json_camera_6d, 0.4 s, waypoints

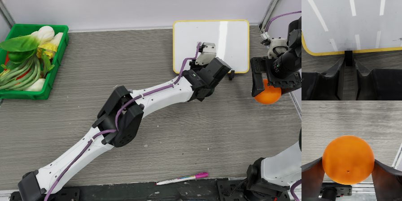R 372 -30 720, -1 27 96, 100 -5 2, 77. L 171 -100 879, 3 -50 87, 100 10 2, 13. Camera 723, -1 -54 -84
{"right": {"position": [0.372, -0.030, 0.720], "rotation": [-0.052, -0.961, 0.273, 0.999, -0.047, 0.025], "gripper": 0.077}, "left": {"position": [0.171, -0.100, 0.879], "rotation": [0.091, -0.863, -0.496, 0.995, 0.096, 0.017], "gripper": 0.013}}

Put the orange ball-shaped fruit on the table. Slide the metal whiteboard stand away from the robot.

{"right": {"position": [0.371, -0.030, 0.720], "rotation": [-0.052, -0.960, 0.274, 0.999, -0.047, 0.025], "gripper": 0.036}, "left": {"position": [0.174, -0.095, 0.880], "rotation": [0.099, -0.870, -0.482, 0.994, 0.110, 0.005], "gripper": 0.000}}
